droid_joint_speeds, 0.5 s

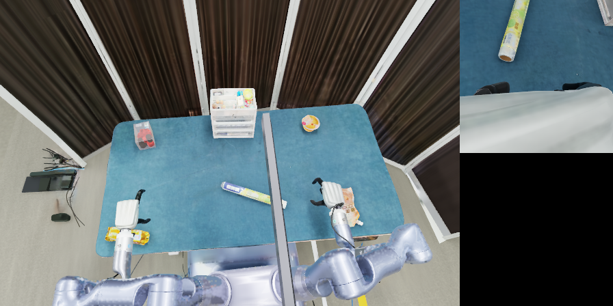R joints 14 -76 2 -111 -65 84 -29, 334 -312 148, 37 52 -77, 93 -22 30, 64, tips -5 84 127, -14 137 140, -22 84 85, -38 77 76, -54 79 68. L joints -5 -70 -2 -96 85 87 2, 325 376 197, 47 -42 -78, 87 7 48, 103, tips -5 65 140, 3 155 141, 19 82 84, 32 76 70, 49 80 63. Camera -8 56 1256, 45 -3 -89, -9 -100 -1

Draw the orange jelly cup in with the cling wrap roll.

[0.08, -0.28, 0.13, -0.13, 0.41, -0.05, -0.10, 0.38, 0.000, 0.000, 0.000, 0.000, 0.000, 0.000, 0.000, 0.000, 0.000, 0.000, 0.000, 0.000, 0.000, 0.000, 0.000, 0.00, 0.00, 0.00, 0.00, 0.00, 0.00, 0.00, 0.00, 0.000, 0.000, 0.000, 0.000, 0.000, 0.000, 0.000, 0.000, 0.000, 0.000, 0.000, 0.000, 0.000, 0.000, 0.000]
